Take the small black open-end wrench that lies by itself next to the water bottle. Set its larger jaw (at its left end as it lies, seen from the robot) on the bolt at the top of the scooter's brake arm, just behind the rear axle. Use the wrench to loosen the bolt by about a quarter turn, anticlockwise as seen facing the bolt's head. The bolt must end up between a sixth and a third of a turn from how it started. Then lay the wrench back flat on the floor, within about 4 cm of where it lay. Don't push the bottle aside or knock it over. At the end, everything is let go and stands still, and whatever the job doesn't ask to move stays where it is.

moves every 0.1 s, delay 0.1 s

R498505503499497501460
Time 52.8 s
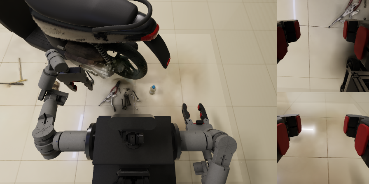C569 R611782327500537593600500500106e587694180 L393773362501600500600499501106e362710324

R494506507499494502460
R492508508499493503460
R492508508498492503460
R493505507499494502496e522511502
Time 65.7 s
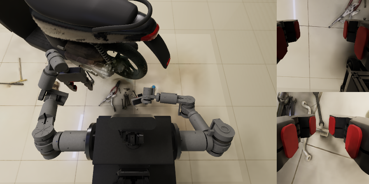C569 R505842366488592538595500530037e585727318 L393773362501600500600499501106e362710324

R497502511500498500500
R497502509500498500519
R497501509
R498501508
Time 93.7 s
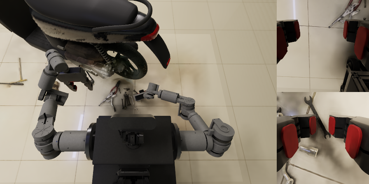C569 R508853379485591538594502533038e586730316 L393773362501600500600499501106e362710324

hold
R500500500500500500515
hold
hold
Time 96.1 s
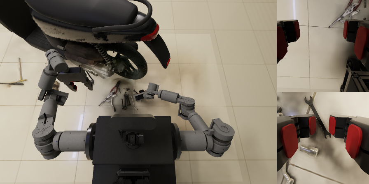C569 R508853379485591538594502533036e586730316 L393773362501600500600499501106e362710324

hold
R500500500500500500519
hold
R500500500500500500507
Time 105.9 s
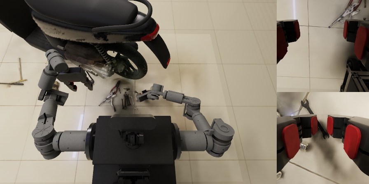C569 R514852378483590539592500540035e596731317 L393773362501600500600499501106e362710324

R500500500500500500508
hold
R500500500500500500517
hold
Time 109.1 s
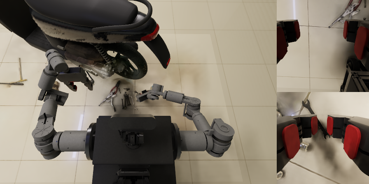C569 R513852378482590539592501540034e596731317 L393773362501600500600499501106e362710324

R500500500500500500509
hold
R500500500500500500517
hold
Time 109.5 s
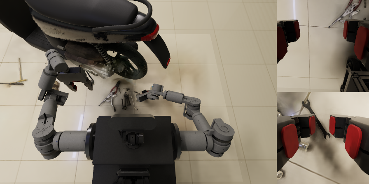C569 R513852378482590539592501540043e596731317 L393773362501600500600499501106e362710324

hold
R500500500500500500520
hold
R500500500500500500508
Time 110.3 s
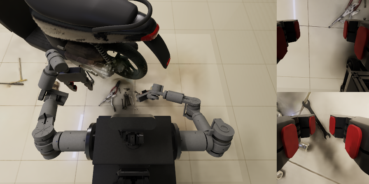C569 R513852378482590539592501540043e596731317 L393773362501600500600499501106e362710324

R499501499
R500502499500500500519
R500502500
R499502499500500500509
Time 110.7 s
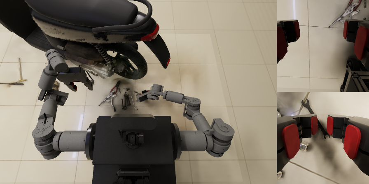C569 R514852378483590539592500540034e596731316 L393773362501600500600499501106e362710324

R500502499500500500509
R500502500
R499502500500500500517
hold
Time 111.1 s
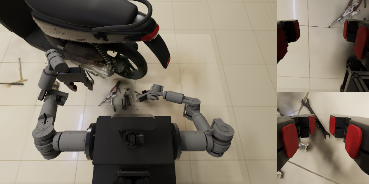C569 R514853378483590539592500540043e595731316 L393773362501600500600499501106e362710324

R500502500
R500502501500500500520
R500502500
R499502499500500500508
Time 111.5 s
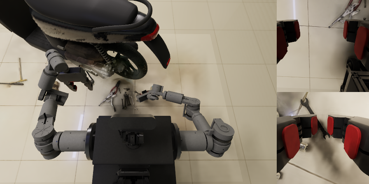C569 R514853378483590540592500540038e595732316 L393773362501600500600499501106e362710324

hold
R500501500500500500505
R500502500
R500502500
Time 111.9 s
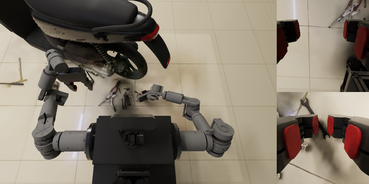C569 R514854378483590540592500540034e595732316 L393773362501600500600499501106e362710324

R500500500
R500500500
R500497501500500500513
hold
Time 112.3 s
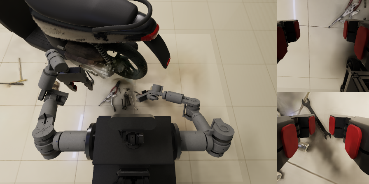C569 R513853378482590539592500540043e595732316 L393773362501600500600499501106e362710324

hold
R500501501500500500519
hold
R500500500500500500509
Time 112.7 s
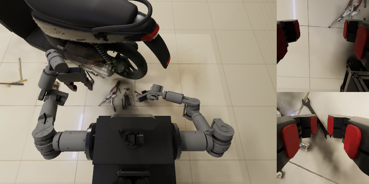C569 R513853378483590539592500540038e595732316 L393773362501600500600499501106e362710324

R500500500500500500506
hold
R500500500500500500516
hold
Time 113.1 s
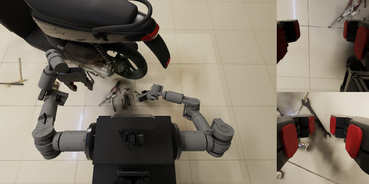C569 R513853378483590539592500540042e595732316 L393773362501600500600499501106e362710324

R500500500500500500508
R500500500500500500507
hold
R500500500500500500516
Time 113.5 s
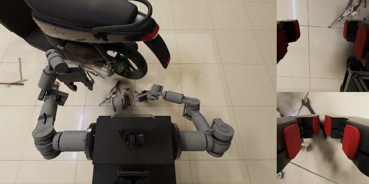C569 R513853378483590539592500540035e595732316 L393773362501600500600499501106e362710324

hold
hold
R500500500500500500522
hold
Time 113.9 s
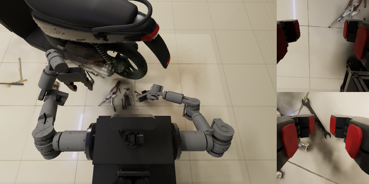C569 R513853378483590539592500540038e595732316 L393773362501600500600499501106e362710324

R500500500500500500512
hold
hold
R500500500500500500518
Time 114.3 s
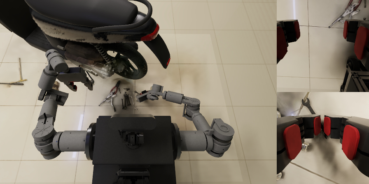C569 R513853378483590539592500540032e595732316 L393773362501600500600499501106e362710324

hold
hold
R500500500500500500516
hold
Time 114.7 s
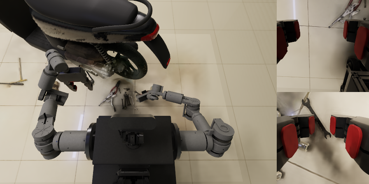C569 R513853378483590539592500540038e595732316 L393773362501600500600499501106e362710324

R500500500500500500512
hold
hold
R500500500500500500516
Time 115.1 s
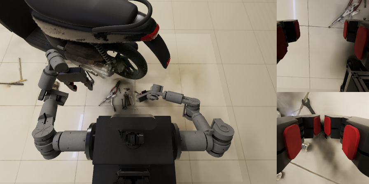C569 R513853378483590539592501540033e595732316 L393773362501600500600499501106e362710324

hold
hold
R500500500500500500514
hold
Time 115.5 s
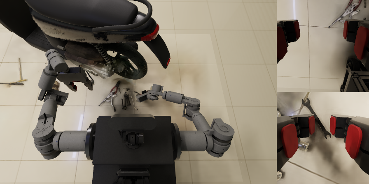C569 R513853378483590539592501540038e595732316 L393773362501600500600499501106e362710324

R500500500500500500511
hold
hold
R500500500500500500518
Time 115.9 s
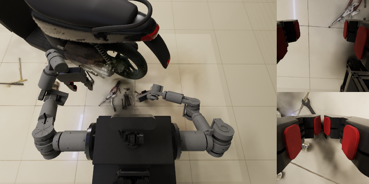C569 R513853378483590539592501540032e595732316 L393773362501600500600499501106e362710324

hold
hold
R500500500500500500516
R500501500500500500465
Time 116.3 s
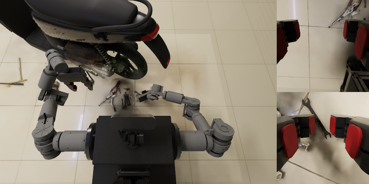C569 R513853378482590539592501540038e595732316 L393773362501600500600499501106e362710324

R500501500500500500480
R500502500500500500506
R500502500500500500506
R500502500500500500506
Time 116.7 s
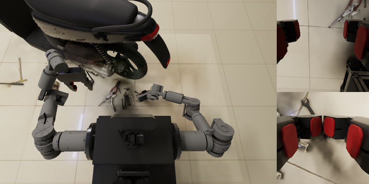C569 R513853378483590539592501539007e595732316 L393773362501600500600499501106e362710324

R500502500500500500506
R500502500
R500502500
hold
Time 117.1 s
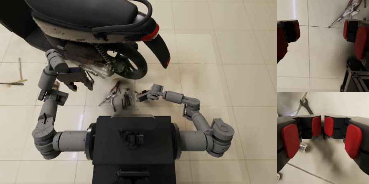C569 R514854379483590540592500539005e595732316 L393773362501600500600499501106e362710324

R500502500500500500505
hold
R500501500500500500506
R500500500500500500506
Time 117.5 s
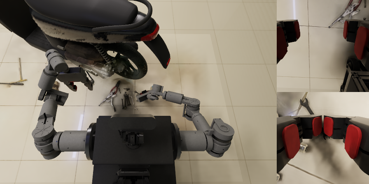C569 R513854379483590540592501539003e595732316 L393773362501600500600499501106e362710324

R500500500500500500506
R500501500500500500506
R500501500500500500506
R500500500500500500506
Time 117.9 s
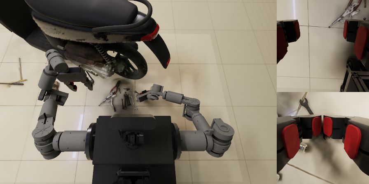C569 R514854379483590540592500539003e595732316 L393773362501600500600499501106e362710324

R500500500500500500506
R500500500500500500506
R499500500500500500506
R500500500500500500506
R501500500500500500506
R500500500500500500506
R499500500500500500506
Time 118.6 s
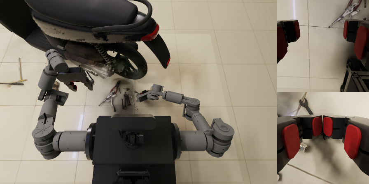C569 R514854379483590540592500539008e595732316 L393773362501600500600499501106e362710324

hold
hold
hold
hold
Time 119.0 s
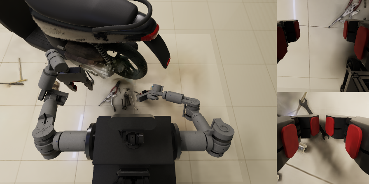C569 R514854379483590540592500539013e595732316 L393773362501600500600499501106e362710324

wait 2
R500502500
R500504500
R500505500
R501502498
R504508493500499499506
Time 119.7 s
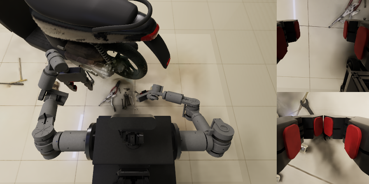C569 R513854379482590540592501539003e595732316 L393773362501600500600499501106e362710324

R505503495500499500506
R505500496
R506500495499501500506
R506500495
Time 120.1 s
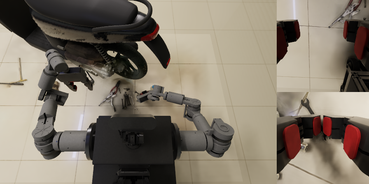C569 R514854378481590540592501540009e597733315 L393773362501600500600499501106e362710324

R504501497
R503501498
R503501497
R504501497e502496503
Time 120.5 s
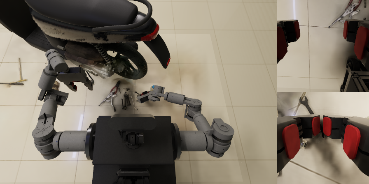C569 R515854376481590540592502539010e598733315 L393773362501600500600499501106e362710324

R504500497e501495504
R504500497
R504501497500500499506
R502501498500500499506
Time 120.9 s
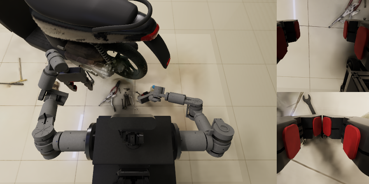C569 R516854375482590540592501539005e600732316 L393773362501600500600499501106e362710324

R502501498500501500506
R503500498
R504500498500500500505
R503500498
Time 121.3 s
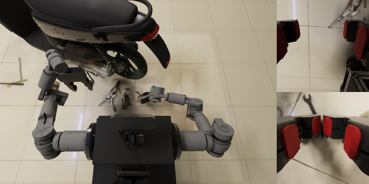C569 R517854374482590540592501539005e600732316 L393773362501600500600499501106e362710324

R502501498500500499506
R502501498499501500506
R502500498499501500506
R503499497
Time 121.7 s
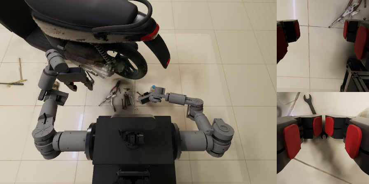C569 R518854374483590540592501539008e601732316 L393773362501600500600499501106e362710324

R502499497
R502501498500500500506
R501500499500500500506
R501502500500500500506e499496504
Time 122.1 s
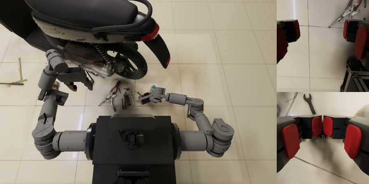C569 R519854373483590539592501538003e601732316 L393773362501600500600499501106e362710324

R500502500500500500506e499496504
R500500500500500500506
hold
R500500500
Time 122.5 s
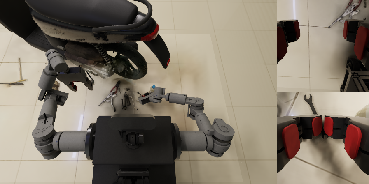C569 R519854373482590539592501539005e601731316 L393773362501600500600499501106e362710324

R500500500500500500505
R500500500500500500505
R500500500500500500506
R500500500500500500506
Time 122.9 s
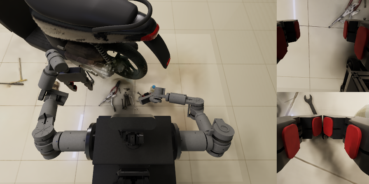C569 R519854373483590539592501539003e601731316 L393773362501600500600499501106e362710324

R500500500500500500506
R500500500500500500506
R501500500500500500506
R500500500500500500506
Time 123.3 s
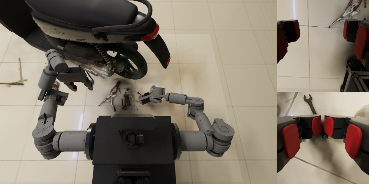C569 R519854373483590539592501539010e601731317 L393773362501600500600499501106e362710324

hold
hold
hold
hold
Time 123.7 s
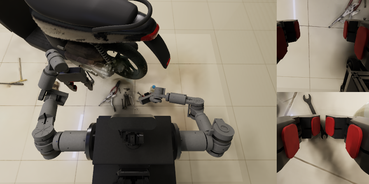C569 R519855373483590539592501538011e601731317 L393773362501600500600499501106e362710324

hold
hold
hold
hold
hold
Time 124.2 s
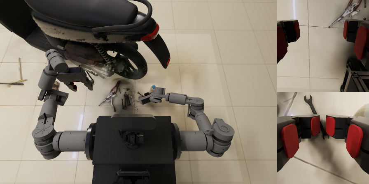C569 R519855373483590539592501538009e601731317 L393773362501600500600499501106e362710324

R500500499500500500505
hold
R500500500500500500505
R499500500500500500506
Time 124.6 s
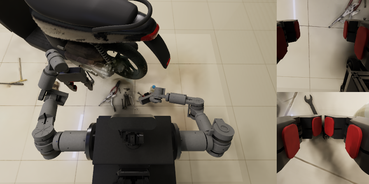C569 R519855373483590540592501538003e601731316 L393773362501600500600499501106e362710324

R500500500500500500506
hold
R500500500500500500505
R499500500500500500505
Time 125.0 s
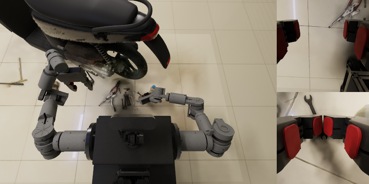C569 R519854373483590540592501538004e601731317 L393773362501600500600499501106e362710324

R500501500500500500506
R500500500500500500506
R500500500500500500506
R501502499
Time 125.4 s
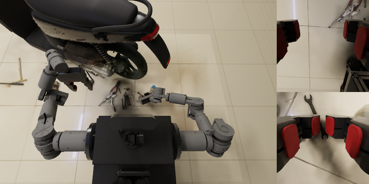C569 R519854373483590540592501538013e601731316 L393773362501600500600499501106e362710324

hold
R504507497
R504507496
R501502499
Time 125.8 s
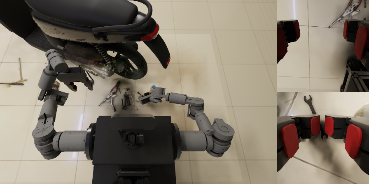C569 R519854373483590540592501538007e601731316 L393773362501600500600499501106e362710324

hold
R500500500500500500506
hold
hold
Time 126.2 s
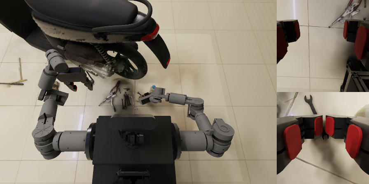C569 R519854373483590540592501538007e601731316 L393773362501600500600499501106e362710324

R500500500500500500506
hold
hold
hold
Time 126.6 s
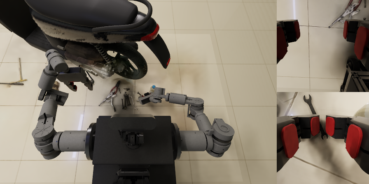C569 R519855373483590540592500538012e601731316 L393773362501600500600499501106e362710324

hold
hold
hold
R500500500500500500505
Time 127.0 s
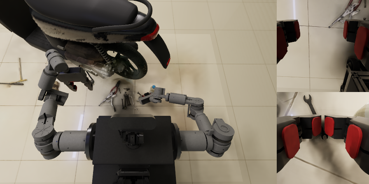C569 R519854373483590540592500538004e601731316 L393773362501600500600499501106e362710324

R500500500500500500506
R500500500500500500506
R499500500500500500506
R499500500500500500506
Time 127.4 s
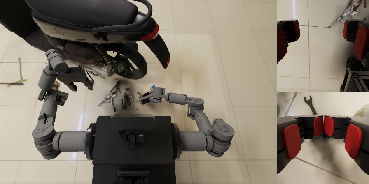C569 R519854373483590540592500538003e601731316 L393773362501600500600499501106e362710324

R501503499500500500506
R501502499500500500506
hold
hold
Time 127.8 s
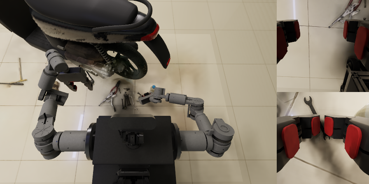C569 R519854373483590540592501538010e601731316 L393773362501600500600499501106e362710324

hold
hold
hold
hold
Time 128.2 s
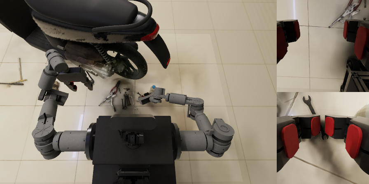C569 R519854373483590540592501538006e601731316 L393773362501600500600499501106e362710324

R504505498
R504506497499500499505
R502502499500500500506
R504505498499499499506
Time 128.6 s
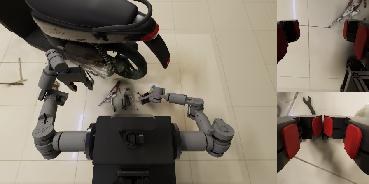C569 R519854373483590540593501538003e601732316 L393773362501600500600499501106e362710324

R502502499499499499506
R500500500500500500506
hold
R503505498
